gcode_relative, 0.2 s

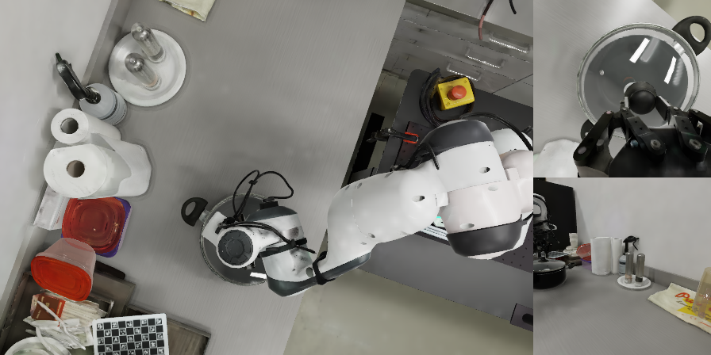R 473 300 177, -4 2 -100, -53 84 4, 44. Camera 461 186 1487, 1 -4 -100, -94 -34 0

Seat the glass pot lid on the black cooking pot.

G91 G1 X0.5 Y5.4 Z0.1 A0.0 B0.0 C-0.2 S3.9
